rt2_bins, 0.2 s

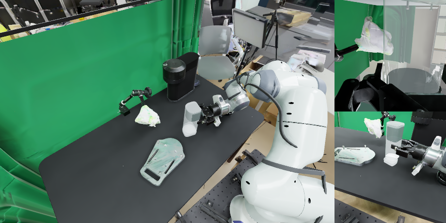R 492 -133 132, 26 97 1, -97 26 0, 80. Camera 113 345 879, 52 -39 -76, -60 -80 0

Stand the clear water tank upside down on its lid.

0 128 128 123 128 128 128 131
